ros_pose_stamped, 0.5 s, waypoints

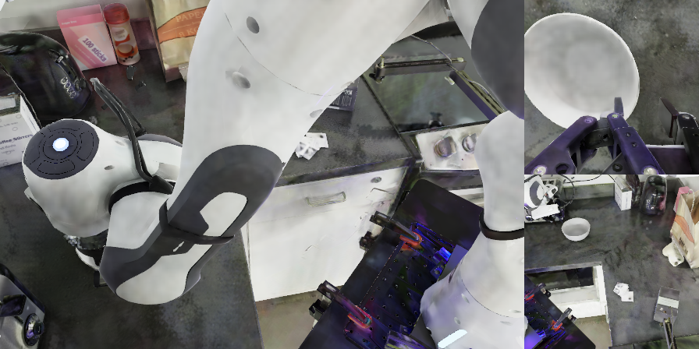R 518 307 118, 26 -6 -96, -72 66 -23, 40. Camera 115 420 715, 40 -52 -75, -80 -61 0
pose: {position: {x: 0.5184, y: 0.3065, z: 0.1184}, orientation: {x: -0.407, y: 0.904, z: -0.079, w: 0.107}}
gripper: {position: 0.0399}

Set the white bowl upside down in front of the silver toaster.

pose: {position: {x: 0.5266, y: 0.3007, z: 0.0541}, orientation: {x: -0.418, y: 0.901, z: -0.100, w: 0.052}}
gripper: {position: 0.0400}
